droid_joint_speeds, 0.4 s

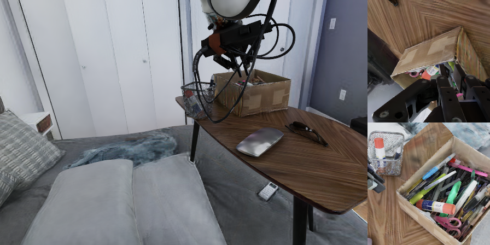R joints 20 10 1 -102 -36 110 70, 623 107 166, 21 -49 -85, 58 76 -29, 17. Camera 32 484 313, 87 -27 -41, -31 -95 -5

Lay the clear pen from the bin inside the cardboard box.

[0.29, 0.58, -0.05, 0.65, -0.56, -0.28, 1.09, 0.68]
